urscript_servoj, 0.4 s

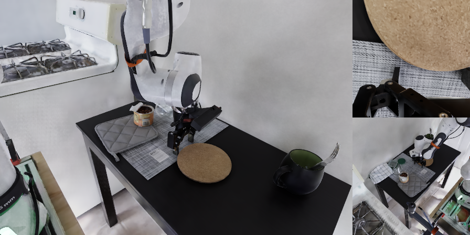R joints -37 34 31 -130 -42 153 -72, 511 -19 3, 2 -2 -100, -99 -17 -2, 88. Camera 95 -427 499, 57 62 -53, 75 -66 3
servoj([-0.6466, 0.5885, 0.5342, -2.2693, -0.7286, 2.6741, -1.2555])
rq_move(0)

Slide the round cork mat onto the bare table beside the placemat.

servoj([-0.7446, 0.6377, 0.4960, -2.1996, -0.6443, 2.6500, -1.2974])
